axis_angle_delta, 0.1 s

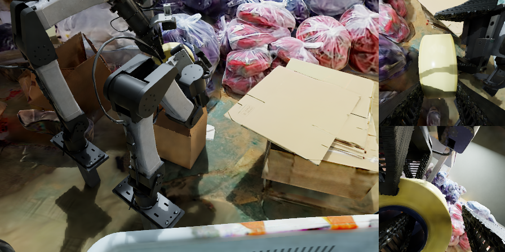R 361 -10 447, 61 77 19, 60 -60 53, 80. L 317 49 456, 32 -42 -85, -76 -65 4, 51. Camera -252 -512 929, 55 44 -71, 62 -79 0

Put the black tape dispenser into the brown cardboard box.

right position: -2.3 -2.7 -1.3; rotation: 0.20 0.98 0.03 1.5; gripper: 8.0
left position: 0.0 -0.2 0.5; rotation: -0.72 -0.69 -0.08 1.2; gripper: 1.1
